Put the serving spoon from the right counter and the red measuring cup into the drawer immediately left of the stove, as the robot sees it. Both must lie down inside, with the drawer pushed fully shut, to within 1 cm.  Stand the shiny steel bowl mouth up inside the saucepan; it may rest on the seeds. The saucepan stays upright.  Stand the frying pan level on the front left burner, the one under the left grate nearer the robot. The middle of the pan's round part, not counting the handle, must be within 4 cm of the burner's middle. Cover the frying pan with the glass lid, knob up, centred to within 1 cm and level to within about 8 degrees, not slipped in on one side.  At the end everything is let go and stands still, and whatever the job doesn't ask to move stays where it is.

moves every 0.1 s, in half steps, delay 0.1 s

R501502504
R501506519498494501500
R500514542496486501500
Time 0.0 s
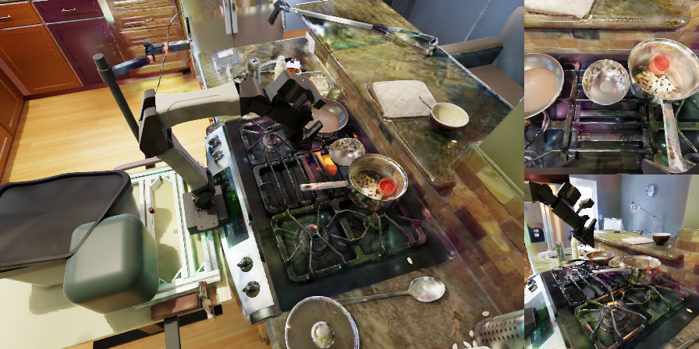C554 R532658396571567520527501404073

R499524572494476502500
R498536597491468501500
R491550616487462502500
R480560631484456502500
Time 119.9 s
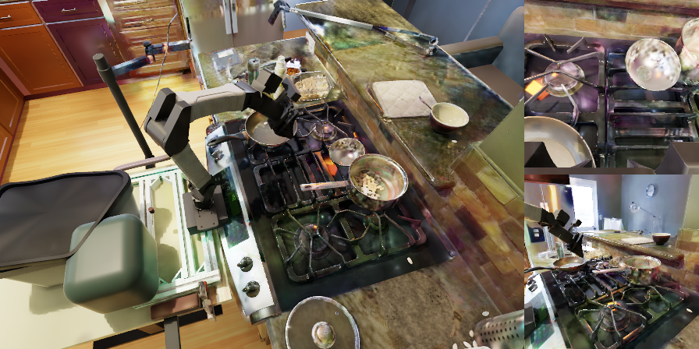C554 R525678422574566511523491403038

R576480500500494503495
R566482500500492503500
R557488497498492504500
R554490496496494505500
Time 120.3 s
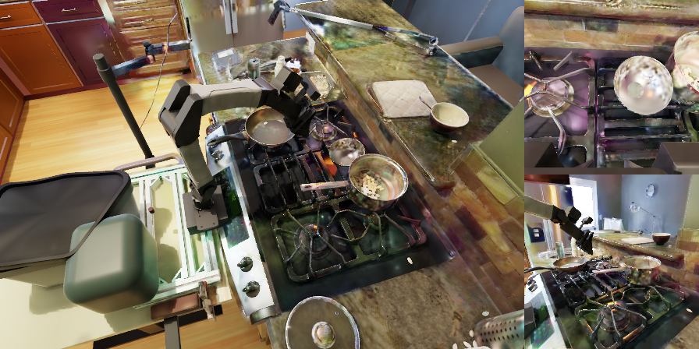C554 R537675421573567510522492403033

R538494498498494504500
R530494498498494504495
R528496498498494504495
R533494499
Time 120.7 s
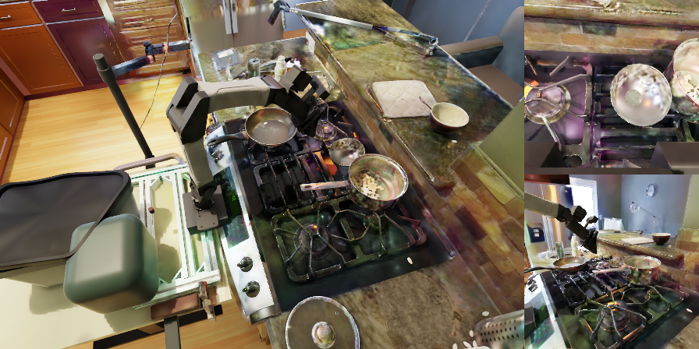C554 R542675420572568511522491403027

R532494497
R525496497497496502500
R523496498
R526496499
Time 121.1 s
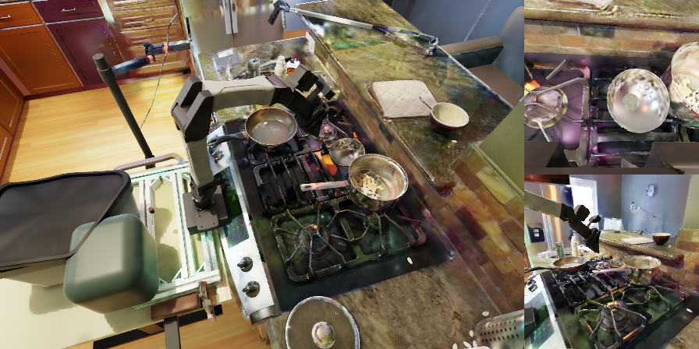C554 R545674419572569510523491403026

R528496498
R525496497500498503500
R520498498
R516498501
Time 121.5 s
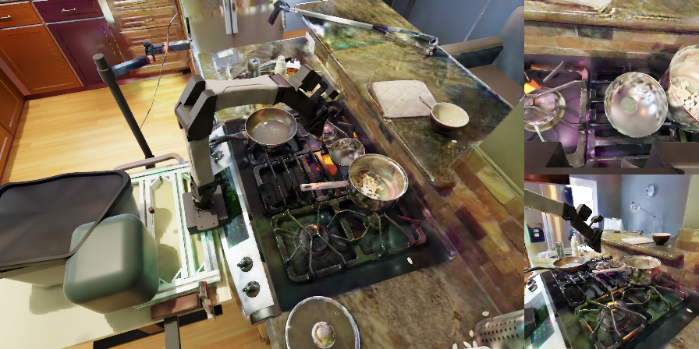C554 R548674419571569510522491403026

R513500501
R511500502
R513498501
R511498502
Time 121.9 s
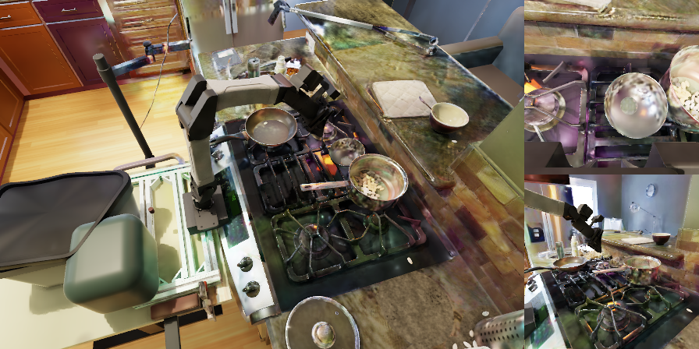C554 R548674419571570510523491403026

R507498500
hold
hold
hold
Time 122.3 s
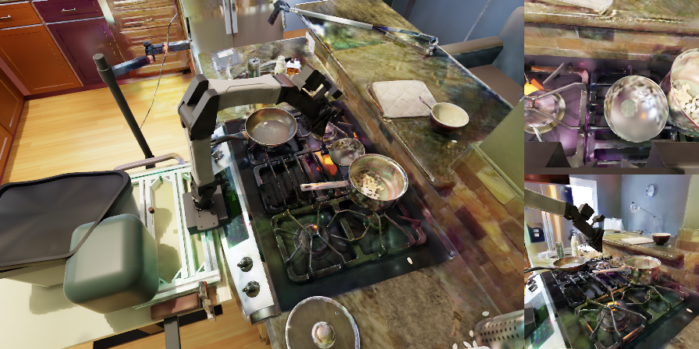C554 R549674419571570511524491403026

R515508504497500495500
R530516508493500490500
R555528515490500483500
R574534519488500476500
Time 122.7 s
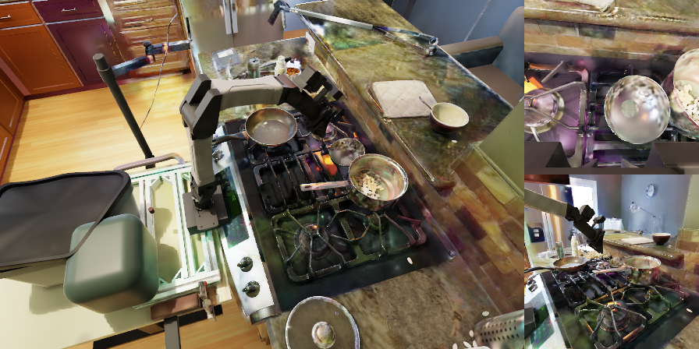C554 R551676419570570510525489404026

R568526516490502475500
R568524516492500474500
R568520516493500473500
R554514514495500476500
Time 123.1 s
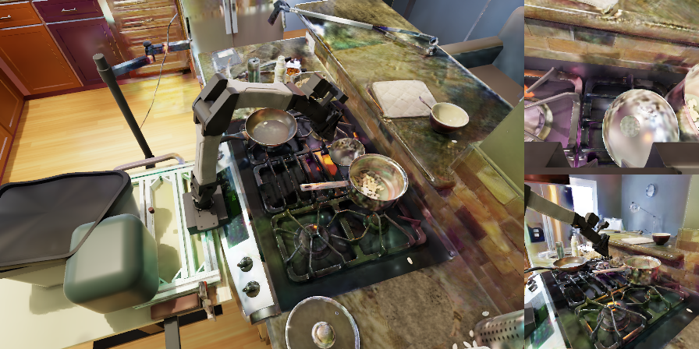C554 R560683421575566507525482405026

R547522511493500480500
R540522508495502482500
R533520506497502485500
R527524503496502488500
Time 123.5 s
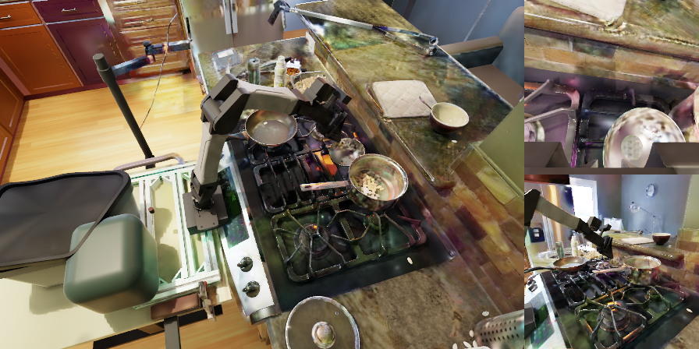C554 R567686423579560507525478406026

R523522501496502491500
R519518499497504492500
R516520498498504494500
R514518500498504494500
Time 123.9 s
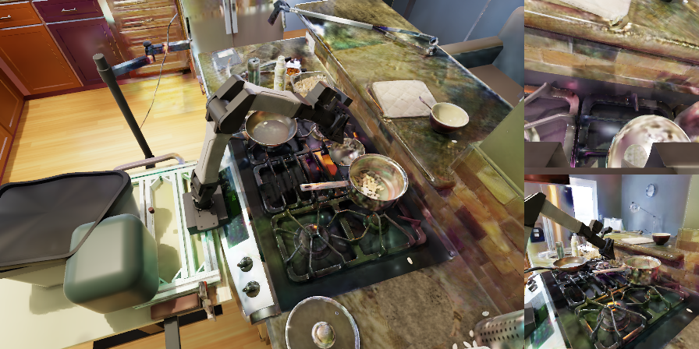C554 R570690424581559507525476406026

R514514500500504493500
R513512498500504493500
R513510498500504493500
R512510496498504494500
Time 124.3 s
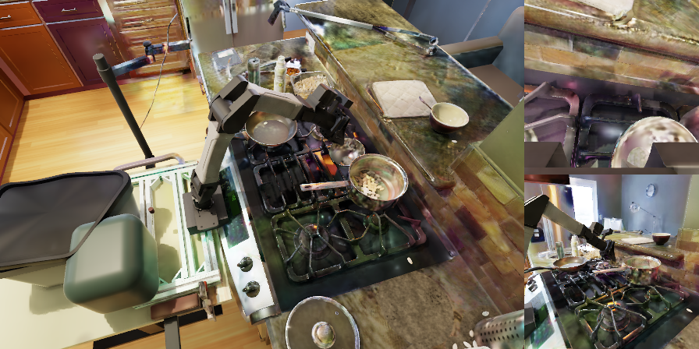C554 R572692425581558507525476406026

R509508496498504494500
R508506494499504496500
R507502493499504496500
R505500494499504496500
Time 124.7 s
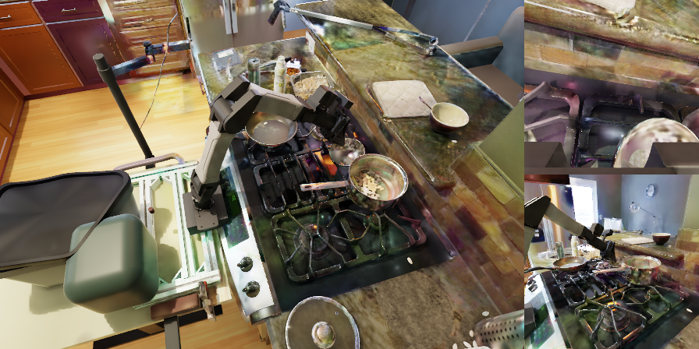C554 R572693425581558507525475406026

R505500494499504496500
R505500497499504496500
R505502497
R502504496
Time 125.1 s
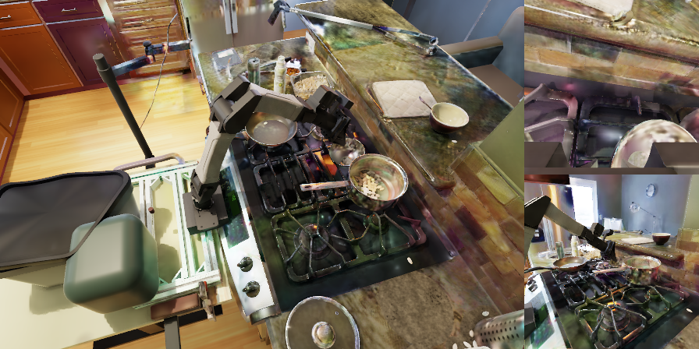C554 R573692425582557506524475406026

R498506497
R496506498
R496506498
R494506499
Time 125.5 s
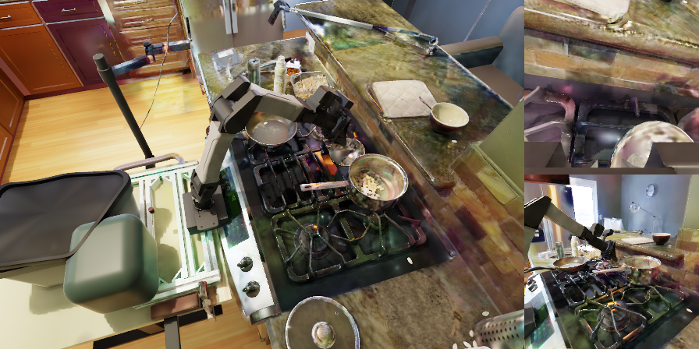C554 R574692424583556505523475406026

R496504501
R497504500
hold
hold
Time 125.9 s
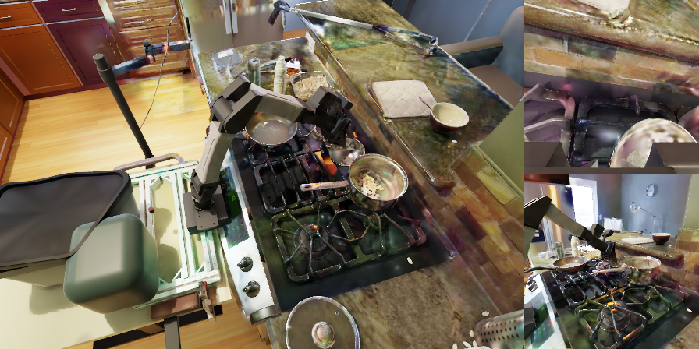C554 R573693424583556505523474406026

hold
R498498501500500500473
R498500501500500500473
R500498500500500500485
hold
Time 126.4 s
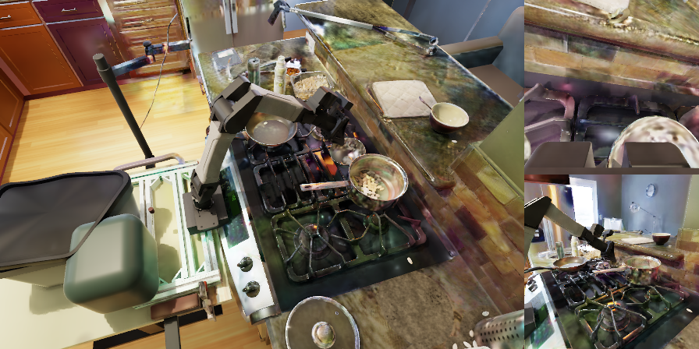C554 R573693424582556505523474406003

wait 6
R499490506
R497482510
R494472512
R493464515
R487432524
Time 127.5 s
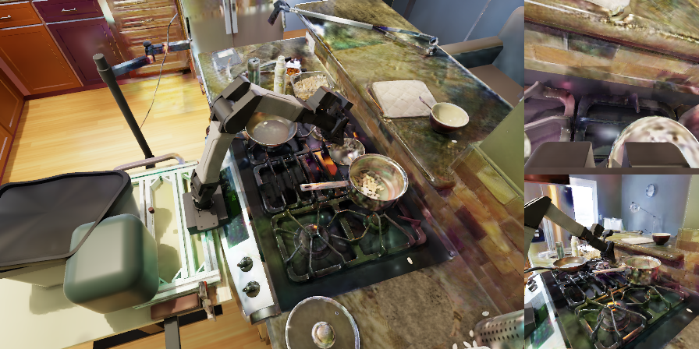C554 R572693424582558504524474406003

R484402529
R483370524505502494497
R480348517505502494497
R481342504507504495497
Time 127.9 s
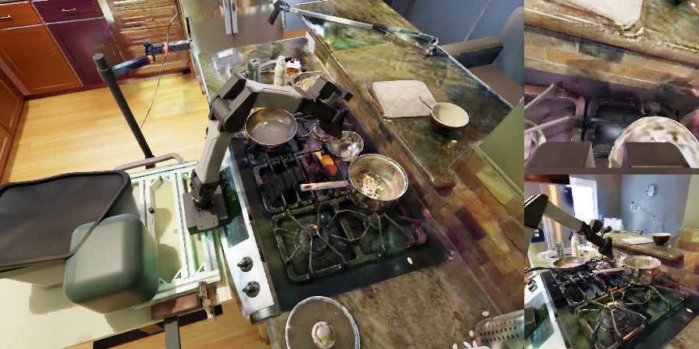C554 R570686428580560505526473407003

R482350495506504498497
R480378492504504502497
R479406491500504507497
R480434482499502508497
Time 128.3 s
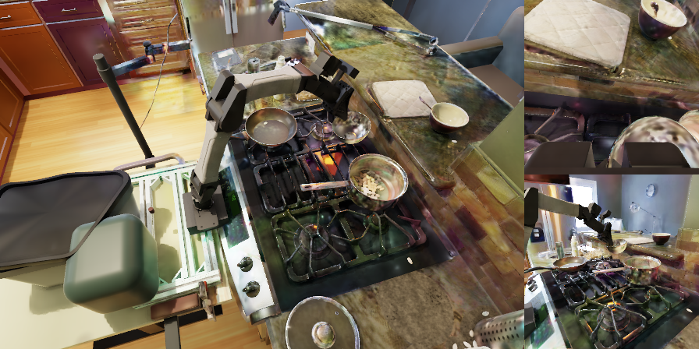C554 R571666430581558506525476406003

R487454478499502508497
R501482453499502513497
R513496432499500516497
R520498435501500512497
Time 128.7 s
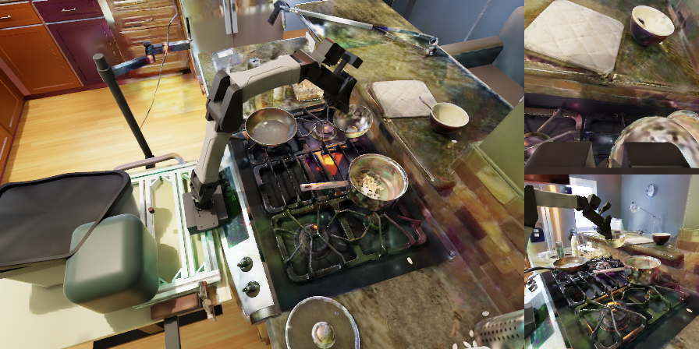C554 R570658426579561505524477406003

R523500432500498510497
R522500438500494510497
R521496451500490507497
R525494445502490506497
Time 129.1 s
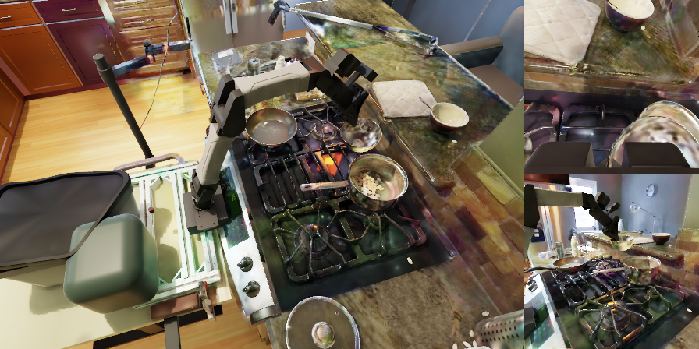C554 R574660413575566502522478405003

R528496436500492507497
R528496443502492506497
R527498444502492506497
R521500453502490506497
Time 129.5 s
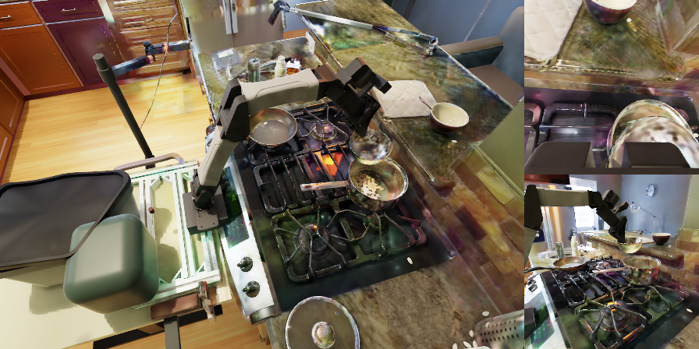C554 R578660401572569503523479405003

R519498462501490504497
R517496468501490504497
R514494475500492503497
R512494479501492502497
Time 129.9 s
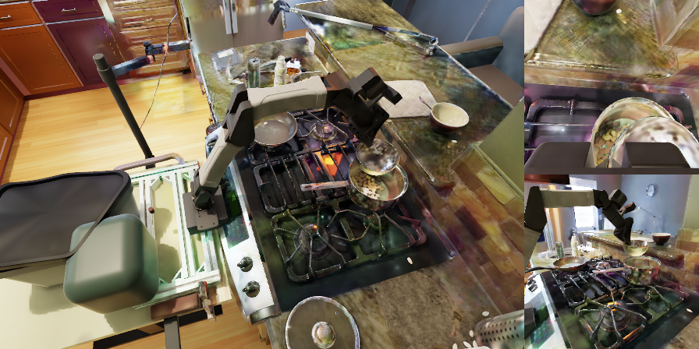C554 R581662393570572504525480405003

R510494483501494502497
R507492490
R509490491
R507492493
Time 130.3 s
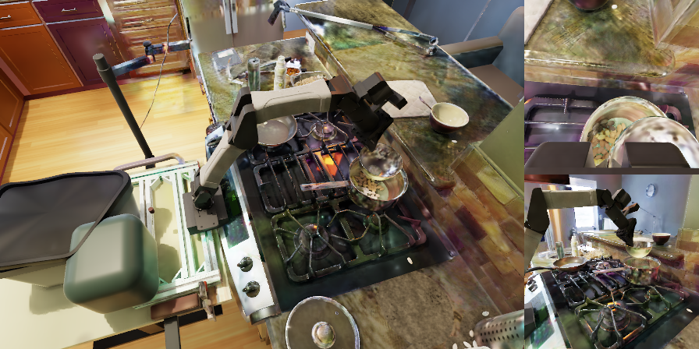C554 R582662390568573504526481405003

R509490489
R509490489
R510490490
R510490493
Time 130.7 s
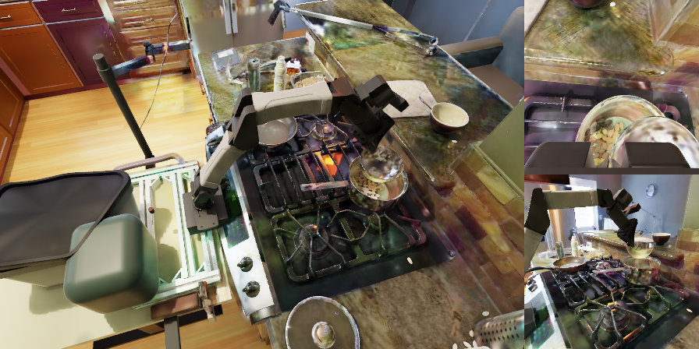C554 R583663388568573505527481405003

R509488499
R507488500
R507486500
R507486500
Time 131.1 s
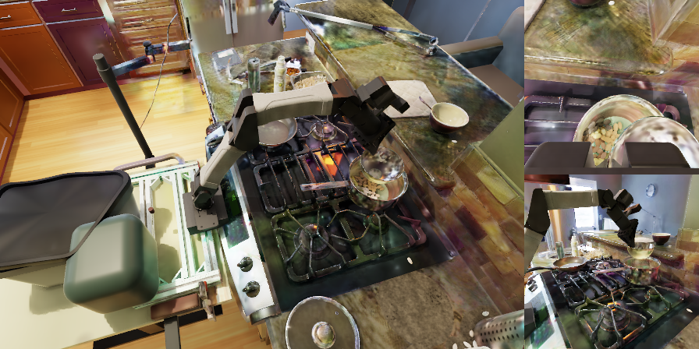C554 R583663388568574505527481406003

R507486500
R507486500
R506488501
R504494502
R503498500
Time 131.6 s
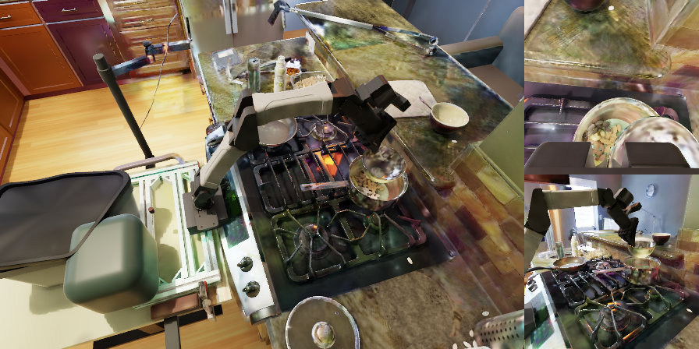C554 R584662387569573506528481406003

hold
hold
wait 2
R512516504501500502497
R523532505
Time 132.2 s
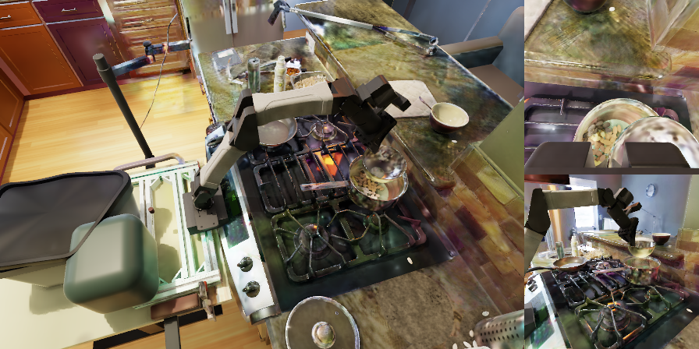C554 R584662388569572506528481406003

R527556508507500503497
R526572509510500503497
R519556506508500501497
R515552507510502500497
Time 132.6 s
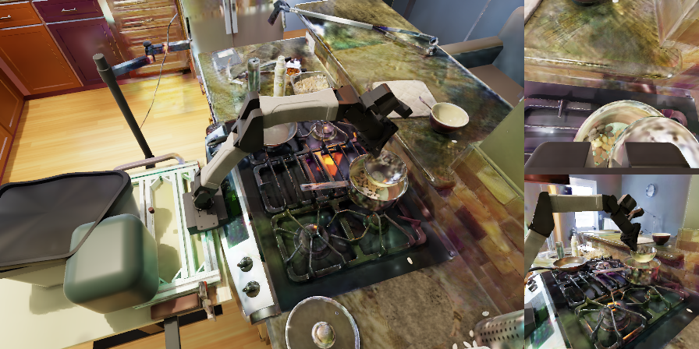C554 R587669388567574508529483406003

R513548508512502499497
R510536507509502499497
R507530507509502499497
R509526506508502497497
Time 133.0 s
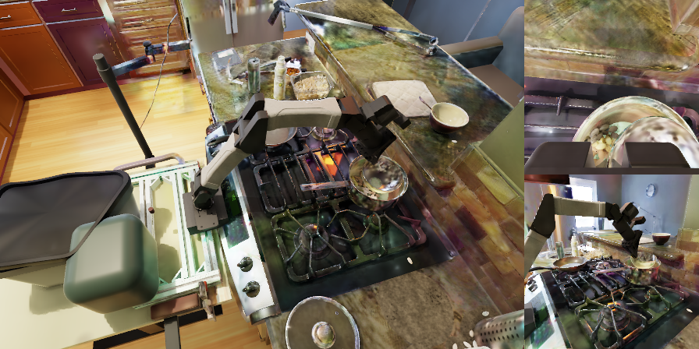C554 R588676388565575510530486406003

R506532505508502497497
R501532504506504498497
R500522503504504499497
R502512503505504497497
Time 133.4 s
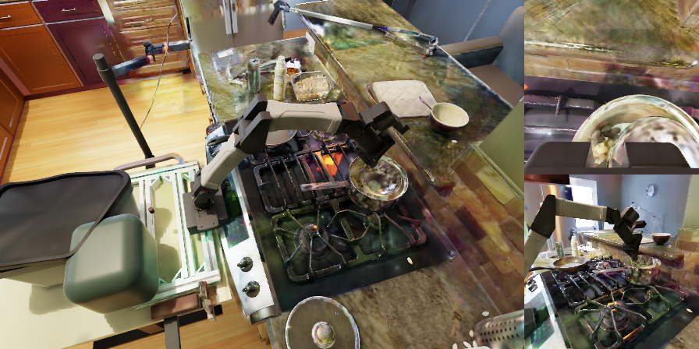C554 R588681389565575511530488405003

R505508504504504495497
R502514503505504497497
R498516504
R498514504
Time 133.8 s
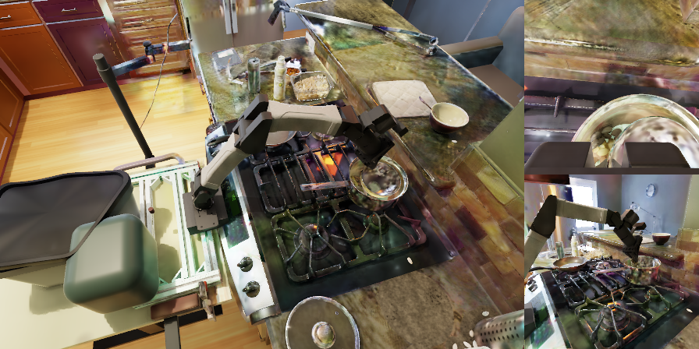C554 R589683389566575511530488405003

R500508503
R500504503
hold
hold
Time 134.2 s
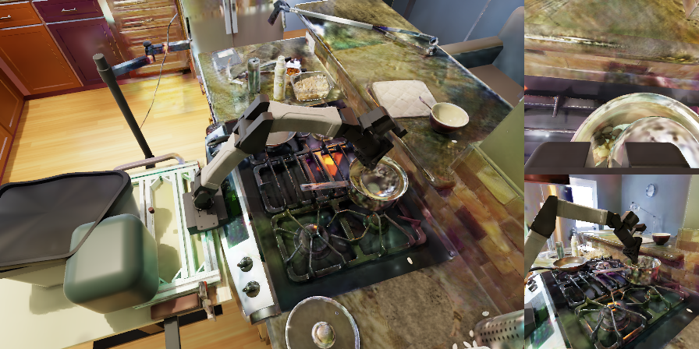C554 R589684389566574511529488405003

R497502502504502499514
R494502502504502499509
R494500502503502500509
R494496502503502500495
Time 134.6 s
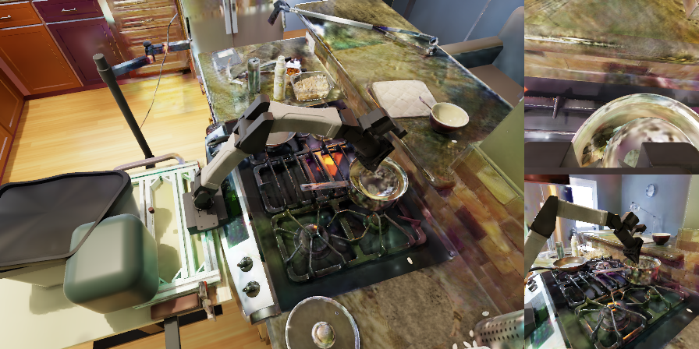C554 R589686389566574512529489405014

R496490501
R496490501
R496490498
R497490500
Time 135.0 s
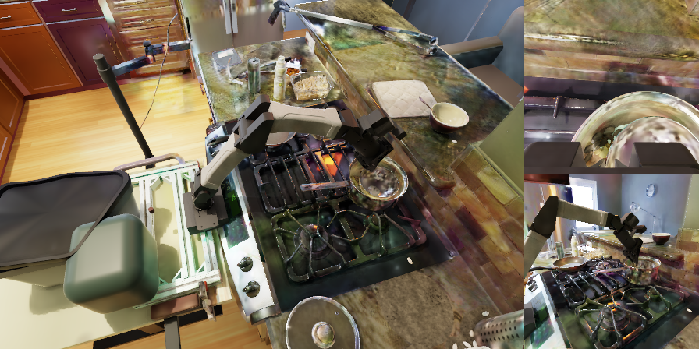C554 R589686389566574512528490405011

R497492500
R497496500
hold
R497504500
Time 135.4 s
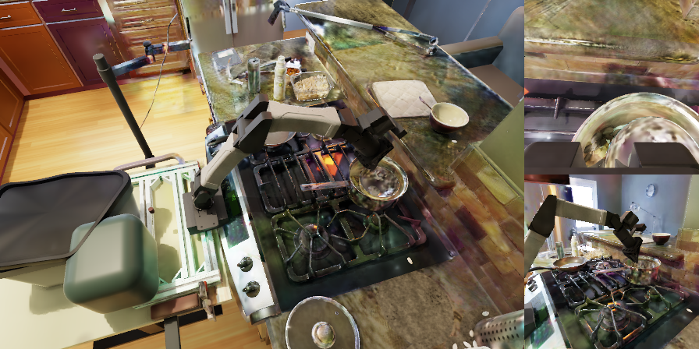C554 R589684389567573512528490405011

R498504501
R497504500
R498504501
R498504501
R497504500
R497504500
R498504501
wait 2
R497494500
R496486501497500500500
R494472502
R495458503495500496500
R493428500497498492500
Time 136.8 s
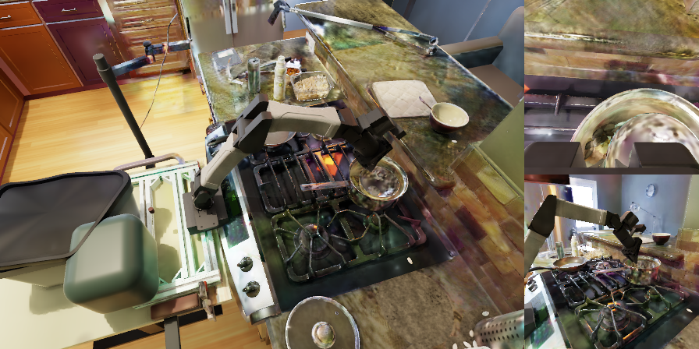C554 R588685389565575512528490405011

R493398500498498487500
R490388497501496480500
R488390494502496479500
R490420493503494483500
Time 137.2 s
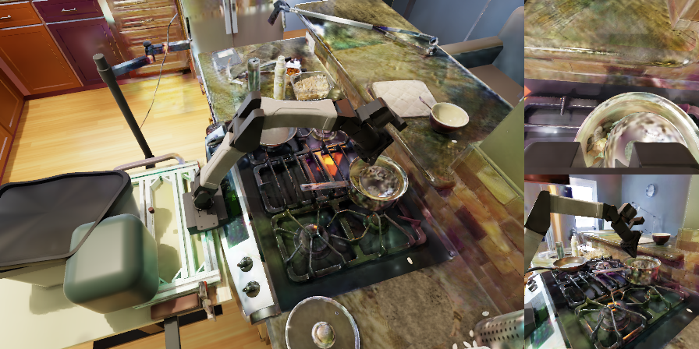C554 R586674389568572512528490405011

R492454496502494489500
R497488495
R500506497
R504506499
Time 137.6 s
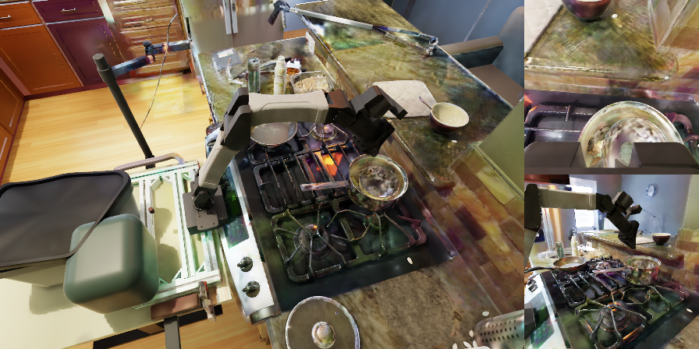C554 R584665388572568515529490405011

R504502499
R504502499
R506504498
R504502499
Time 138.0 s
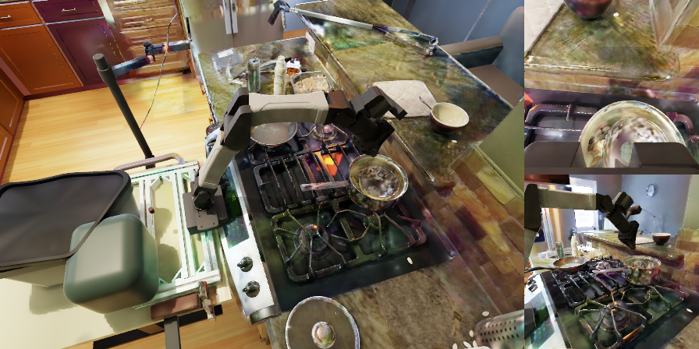C554 R584665388572568515530490405011

R504502499
R504502499
R504502499
R504500499
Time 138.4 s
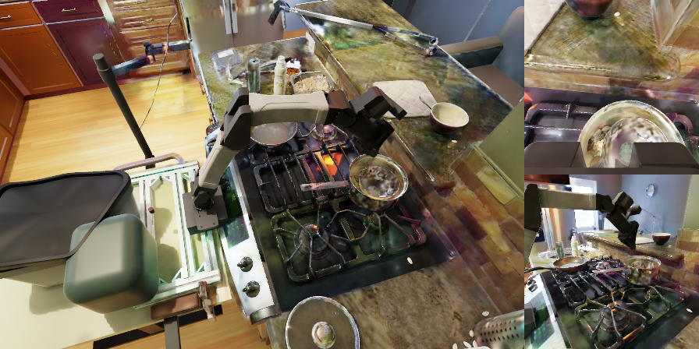C554 R584666388572568515530489405011

R504500499
hold
hold
R501502487501504502500
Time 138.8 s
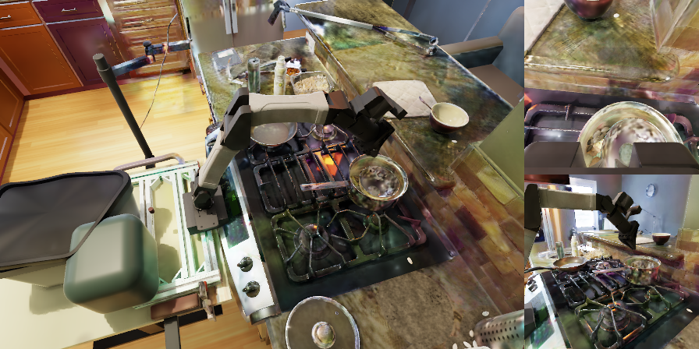C554 R584665388572567515530489405011

R499506450503512500500
R493510393504526499500
R476516331506542498500
R453508281507554495500
R430492256507564490500
